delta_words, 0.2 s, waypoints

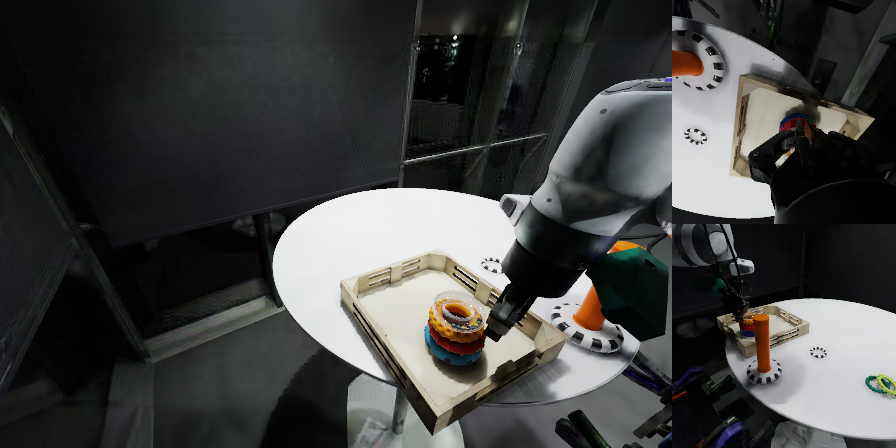R 238 354 289, -10 99 10, -75 -1 -66, 12. Camera 445, -2 48 88, 100 4 0

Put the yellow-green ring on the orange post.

R right 35 up 42 away 15 tipnear 3 ccw 6 tipright 2 open 21
